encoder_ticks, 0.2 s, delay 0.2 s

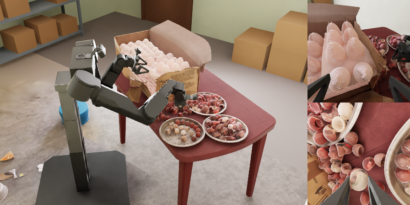R joints -58 1 59 -64 -72 -63 67, 551 37 85, 16 30 -94, -21 -92 -33, 29. L joints 6 -8 6 142 9 2 -80, 360 240 264, 93 1 -37, 0 -100 -1, 99. Camera 172 -1542 1217, 11 82 -56, 99 -13 0
1392,2064,2716,1315,1226,1336,2807,29,2113,1959,2114,3667,2152,2072,1137,99

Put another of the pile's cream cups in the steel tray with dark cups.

1412,2164,2745,1169,1237,1326,2840,24,2113,1959,2114,3667,2152,2072,1137,99
